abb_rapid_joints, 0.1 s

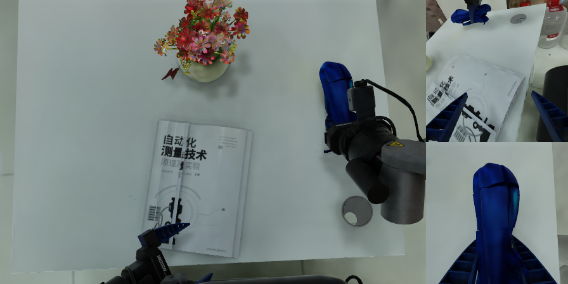R joints -45 -71 82 -110 -11 41 -2, 395 -275 36, 57 7 -82, 10 -99 -1, 42. L joints 41 32 -25 -128 -115 -31 4, 144 44 78, 43 -72 -54, -90 -35 -25, 102. Camera 171 6 1043, 19 -1 -98, -6 -100 0
T_ROB_R: MoveAbsJ [-44.9,-71.4,82.4,-109.7,-10.5,40.8,-2.5], vmax, fine, tool0;
T_ROB_R: g_MoveTo 42.4;
T_ROB_L: MoveAbsJ [41.3,32.4,-24.8,-128.0,-115.3,-31.1,3.5], vmax, fine, tool0;
T_ROB_L: g_MoveTo 102.2;

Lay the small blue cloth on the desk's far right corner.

T_ROB_R: MoveAbsJ [-50.3,-67.4,82.6,-99.9,-17.0,37.8,-5.7], vmax, fine, tool0;
T_ROB_R: g_MoveTo 0.0;
